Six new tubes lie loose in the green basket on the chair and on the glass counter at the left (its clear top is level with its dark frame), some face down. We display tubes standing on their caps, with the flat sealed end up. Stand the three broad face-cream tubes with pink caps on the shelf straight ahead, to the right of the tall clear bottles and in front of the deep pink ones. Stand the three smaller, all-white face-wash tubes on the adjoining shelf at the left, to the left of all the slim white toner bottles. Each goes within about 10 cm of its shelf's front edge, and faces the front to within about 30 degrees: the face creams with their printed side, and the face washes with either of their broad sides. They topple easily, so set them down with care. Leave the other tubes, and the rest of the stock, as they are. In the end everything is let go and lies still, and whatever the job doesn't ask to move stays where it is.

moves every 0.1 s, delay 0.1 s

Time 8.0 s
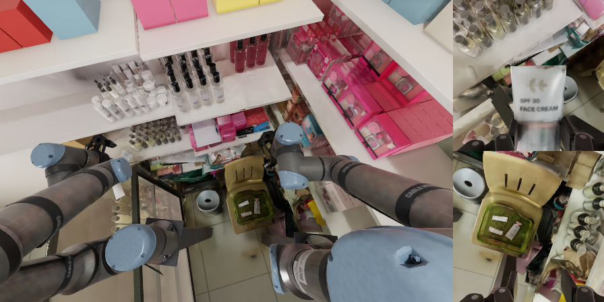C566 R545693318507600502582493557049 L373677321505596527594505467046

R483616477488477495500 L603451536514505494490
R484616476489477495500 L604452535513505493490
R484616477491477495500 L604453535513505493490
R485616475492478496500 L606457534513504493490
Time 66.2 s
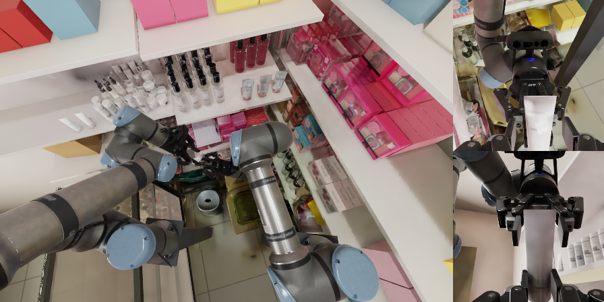C566 R456675321417445507508501600026 L461667321554583489488495401051

L506510498500499500460
L503506498500499500460
L501504499
L501502499500500501463
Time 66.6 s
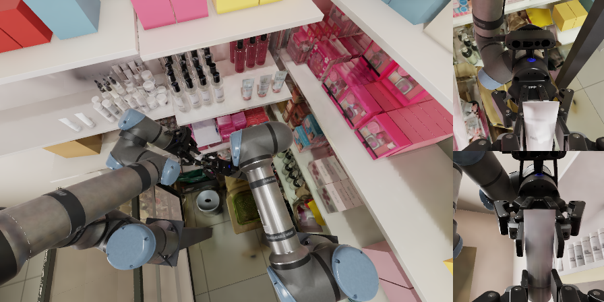C566 R456675321417445507508501600026 L463669320554583490488496401033

L501501499500500501471
R500500500500500500524 L500501499500500501471
R500500500500500500524 L500501499500500500471
R500500500500500500524
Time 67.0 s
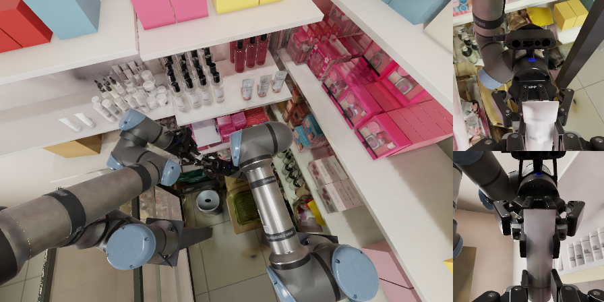C566 R456676321417445507508501600026 L463670320554584490489496401029

R500500500500500500524
R500500500500500500522
R500500500500500500506
hold
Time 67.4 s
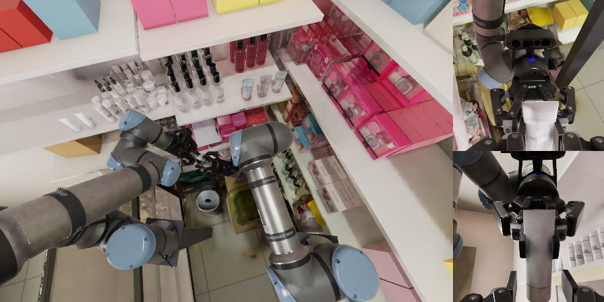C566 R456676321417445507508501600050 L463670320554584490489496401029

hold
R507504500 L495492501
R515509499 L491484502
R528518498 L477474506500497500490
R539525497 L464466510502493499490
R547531497 L444464515504483497490
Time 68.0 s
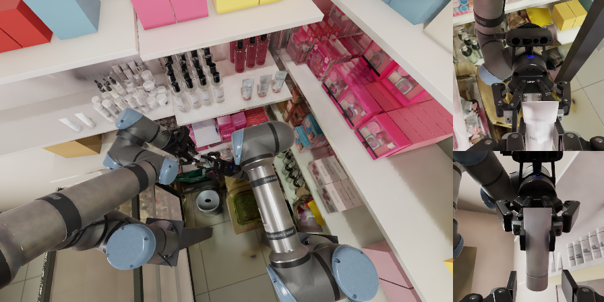C566 R459677321417445507507501600050 L460667320554584490489495401029

R552534496 L427465519507475495490
R548532496 L411469522509466494490
R543529497 L400473523511461493490
R530521498 L393477522511456493490
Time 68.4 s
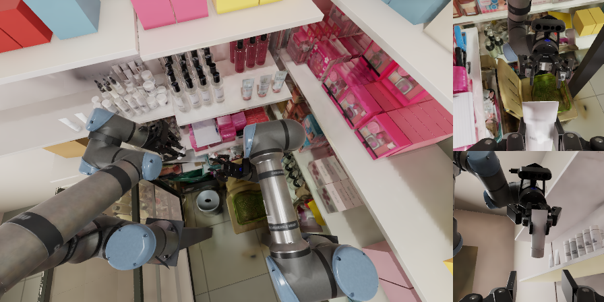C566 R470685320417445507507501600050 L444659325558582504508500400029

R519513499 L388479522512454493490
R511508499 L386480519512453493490
R505504500 L384480518513453493490
R503502500 L383481515512454493490
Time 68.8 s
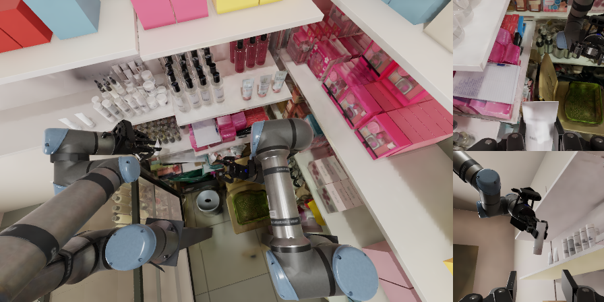C566 R476689319417445507507501600050 L414653331554575538549509413029

L382481513512454493490
L382481510512455493490
L381480508512456493490
L381479507513458493490
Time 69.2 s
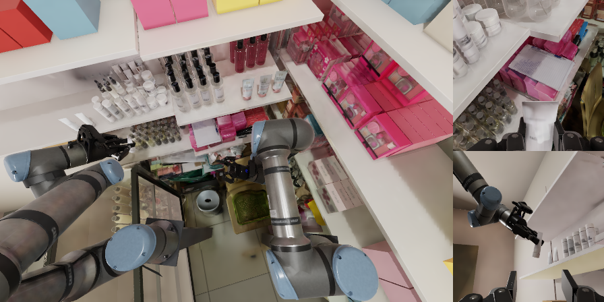C566 R476689319417445507507501600050 L390650334541569560575512435029

L381479505513459492490
L381480503513460492490
L381480502513461492490
L381481502514462492490
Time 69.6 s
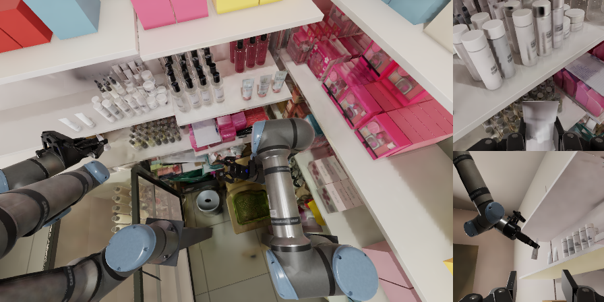C566 R476689319417445507508501600050 L361645336521559578593512466029

L380482503514463492490
L380484506515464492490
L380486509515465492490
L390491521514469493490
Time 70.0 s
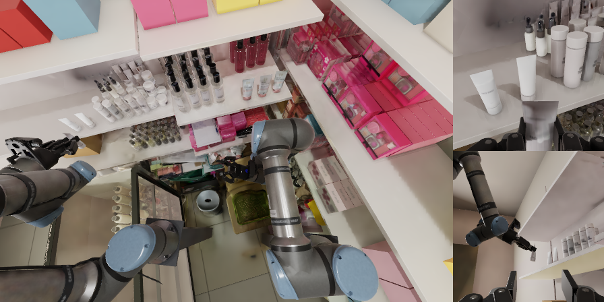C566 R476689319417445507508501600050 L333640337498549587600507498029

L399495532513473494490
L424502544509481496490
L446507552506488498490
L466508551504494499490
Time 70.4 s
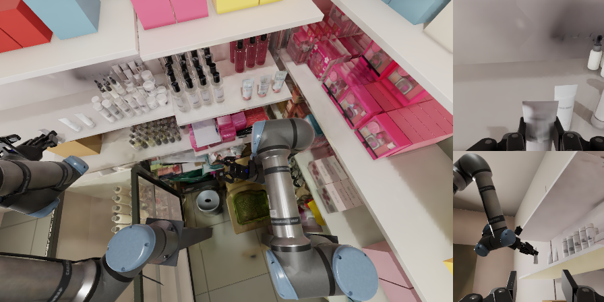C566 R476689319417445507508501600050 L308639344480541589598501521029

L478508546502497499490
L487506533
L492503522
L496502512
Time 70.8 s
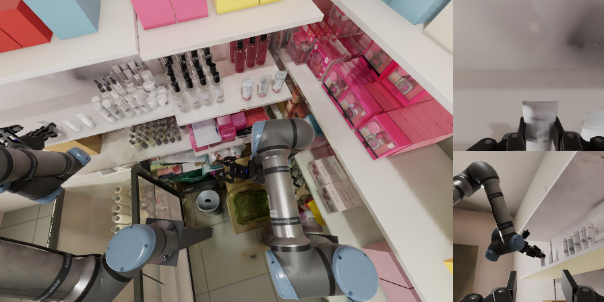C566 R476689319417445507508501600050 L302641355477539589597500525029

L498500507
L499500504
L499500502
hold
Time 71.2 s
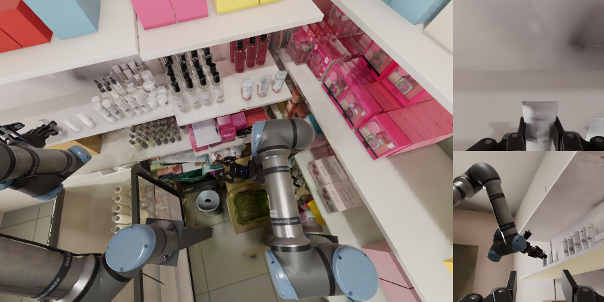C566 R476689319417445507508501600050 L301642357477539589597500525029

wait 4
L500504499
L501508499
L501510499
L501510499
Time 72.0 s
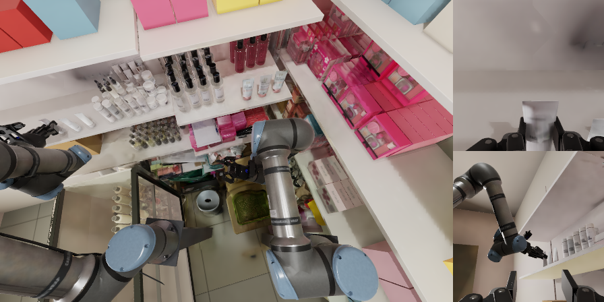C566 R476689319417445507508501600050 L301642357477539589597500525029

L501508499500500500523
L501505499500500500523
L501503499500500500523
L501502499500500500523
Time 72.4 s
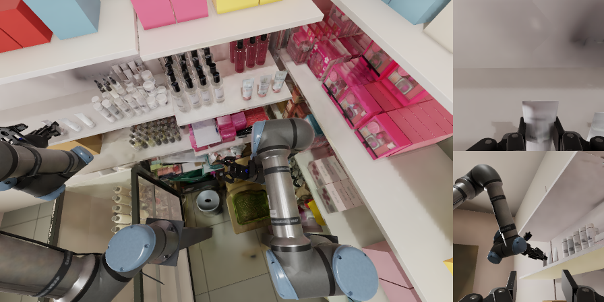C566 R476689319417445507508501600050 L301644357477538589597500525034

L500502499500500500518
hold
hold
hold
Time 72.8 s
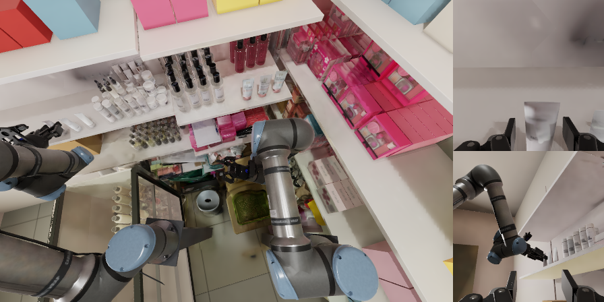C566 R476689319417445507508501600050 L301645357477538589597500525052

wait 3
L503497492
L505495483
L509491468
L512487456
L514485447
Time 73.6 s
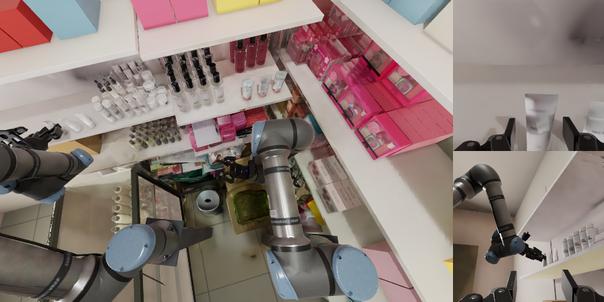C566 R476689319417445507508501600050 L302644353477539589597500525052

L516484441
L515485445
L513487451
L510490465
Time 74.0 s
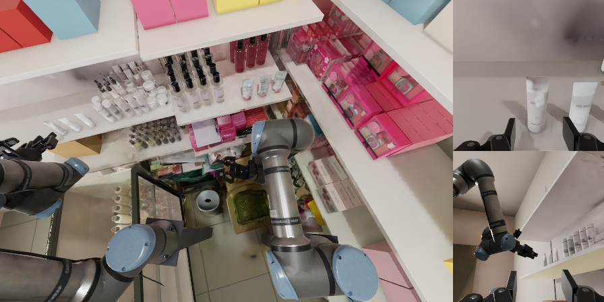C566 R476689319417445507508501600050 L306641340477539589597500525052

L506493478
L504495488
L502497494
L501498497
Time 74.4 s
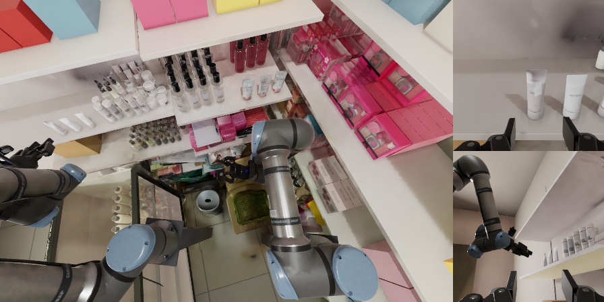C566 R476689319417445507508501600050 L307639333477539589597500525052

hold
hold
hold
hold
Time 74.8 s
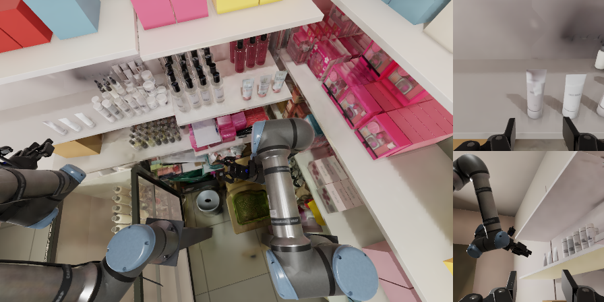C566 R476689319417445507508501600050 L308639332477538589597500525052

hold
hold
hold
hold
